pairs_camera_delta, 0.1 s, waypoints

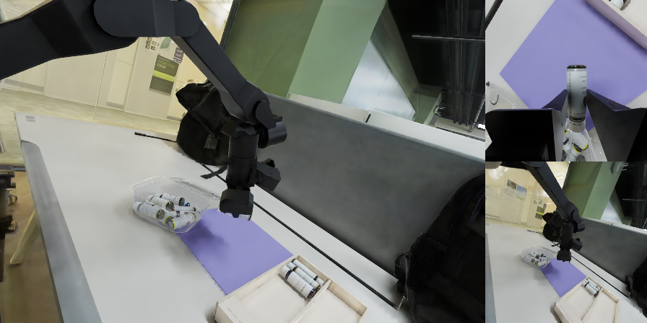R -15 110 545, -9 89 44, -5 44 -90, 18. Camera 329, 34 -91 -24

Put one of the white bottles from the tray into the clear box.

position x=-95 y=-41 z=+46 rotation rx=+6.8 ry=-25.5 rz=-7.2 grip=-18
